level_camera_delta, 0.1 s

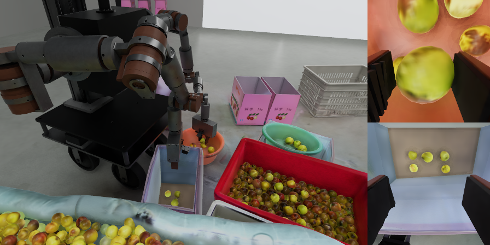R -33 644 667, 0 100 0, -9 0 -100, 57. L 118 848 1053, 0 100 0, -76 0 65, 40. Base. Camera 952, 0 56 83, 100 0 0

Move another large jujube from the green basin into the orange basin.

R500500500500500500499 L498512500500500500494 B500500500
